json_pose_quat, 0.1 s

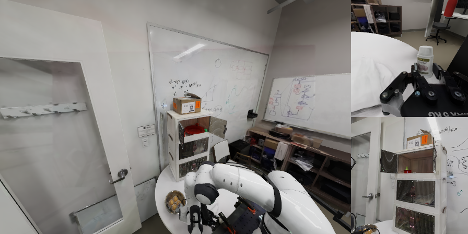R 264 -14 61, -42 -84 -34, -90 42 7, 40. Camera -11 518 1118, 83 -46 -31, -49 -87 -2
{"arm": {"position": [0.264, -0.014, 0.061], "rotation": [0.500, 0.458, -0.678, 0.283], "gripper": 0.040}}

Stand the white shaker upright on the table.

{"arm": {"position": [0.272, -0.013, 0.038], "rotation": [0.488, 0.431, -0.696, 0.301], "gripper": 0.001}}
